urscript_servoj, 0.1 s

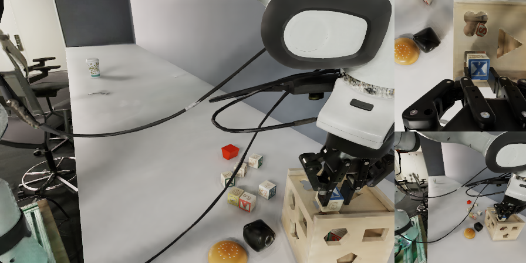R joints -28 18 -20 -99 19 115 70, 477 -425 166, 13 14 -98, 82 -56 3, 29. Camera 110 -574 458, 52 73 -45, 81 -59 -4
servoj([-0.4808, 0.3088, -0.3559, -1.7348, 0.3373, 2.0065, 1.2165])
rq_move(169)

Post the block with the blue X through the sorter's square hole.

servoj([-0.4792, 0.3183, -0.3578, -1.7309, 0.3415, 2.0025, 1.2427])
rq_move(254)
